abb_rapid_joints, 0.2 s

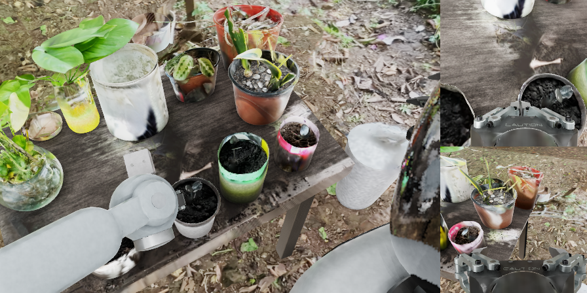R joints -130 28 102 114 63 -35 -34, 413 -432 256, 72 33 -61, 41 -91 -1, 101. L joints 142 28 -93 -128 -134 11 -54, 423 158 107, 44 -16 -88, -9 -99 13, 3. Camera 5 201 863, 56 -22 -80, -37 -93 0
T_ROB_R: MoveAbsJ [-129.5,28.2,102.2,114.0,62.5,-34.7,-34.3], vmax, fine, tool0;
T_ROB_R: g_MoveTo 101.0;
T_ROB_L: MoveAbsJ [142.2,27.8,-92.7,-128.0,-133.7,11.0,-53.5], vmax, fine, tool0;
T_ROB_L: g_MoveTo 3.2;

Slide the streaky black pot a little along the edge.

T_ROB_L: MoveAbsJ [142.5,28.4,-92.9,-128.3,-133.6,10.2,-53.5], vmax, fine, tool0;
T_ROB_L: g_MoveTo 0.0;
